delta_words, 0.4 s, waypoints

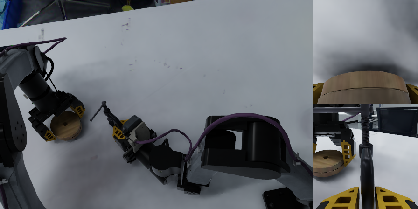R -97 750 306, -70 7 71, 71 -1 71, 13. L -253 787 327, 29 91 -29, 69 1 72, 80. Camera 806, 0 90 44, 100 0 0

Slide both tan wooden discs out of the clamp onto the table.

R right 2 down 9 near 2 tipnear 1 ccw 1 tipright 1 close 13 L tipaway 0 open 13
